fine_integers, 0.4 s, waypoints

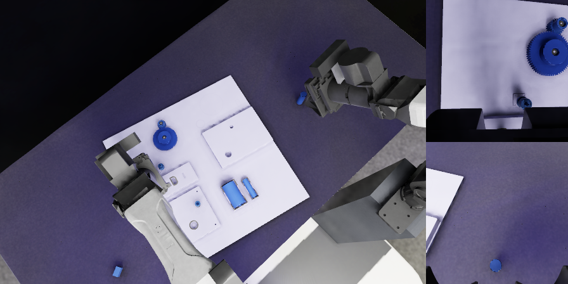R 332 -237 67, 68 3 -73, 4 -100 0, 44. L 436 193 32, 34 -23 -91, -20 -96 17, 7. Camera 236 198 880, 22 -20 -95, -68 -73 0
33236,-23675,6728,-29052,-604,-11500,4400,43644,19256,3196,28721,-2494,5488,677

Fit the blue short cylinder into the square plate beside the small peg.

35718,-23484,3715,-29101,-581,-11413,4386,43571,19106,3042,29799,-3444,7095,0
